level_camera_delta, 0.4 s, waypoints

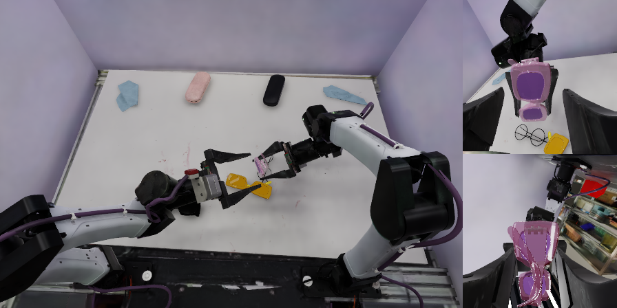R 80 598 295, -88 44 -19, 36 34 -87, 46. L 45 528 254, 94 -26 22, 30 31 -90, 71. Camera 778, 0 87 49, 100 0 0

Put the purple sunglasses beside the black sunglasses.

R500500500500500500454 L520501511500498504501
